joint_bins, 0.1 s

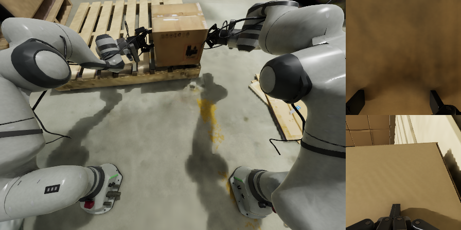R joints 17 48 -22 -79 112 113 -29, 839 -162 259, 49 85 -20, -16 -14 -98, 0. L joints 10 53 -16 -77 -95 113 -132, 812 145 257, 35 -94 2, 12 2 -99, 88. Camera 74 7 701, 41 2 -91, 2 -100 -1

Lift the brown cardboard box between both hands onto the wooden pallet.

128 130 128 130 130 129 127 1 128 129 128 129 127 129 129 255
